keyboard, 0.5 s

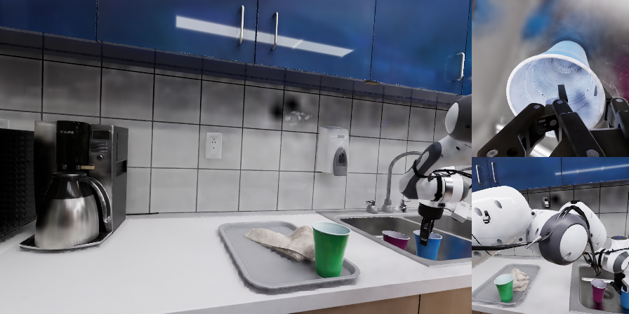R 783 337 914, 12 96 24, -71 25 -66, 35. Camera 311, 0 4 100, 100 -5 0

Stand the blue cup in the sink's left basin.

> a9 r60 s17
